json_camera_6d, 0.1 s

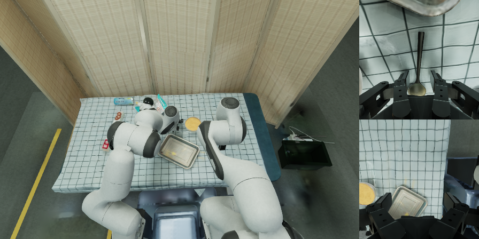R 203 107 1044, 4 52 85, 5 85 -52, 85. L -38 20 1455, 3 20 98, -100 -8 5, 36. Camera 1253, -1 -54 -84
{"right": {"position": [0.203, 0.107, 1.044], "rotation": [0.998, -0.059, -0.005, 0.048, 0.850, -0.525], "gripper": 0.085}, "left": {"position": [-0.038, 0.020, 1.455], "rotation": [-0.093, 0.976, -0.198, -0.995, -0.085, 0.052], "gripper": 0.036}}

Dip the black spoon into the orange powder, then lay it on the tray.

{"right": {"position": [0.203, 0.107, 1.044], "rotation": [0.998, -0.059, -0.006, 0.048, 0.850, -0.525], "gripper": 0.085}, "left": {"position": [-0.039, 0.024, 1.449], "rotation": [-0.077, 0.979, -0.188, -0.996, -0.068, 0.056], "gripper": 0.036}}
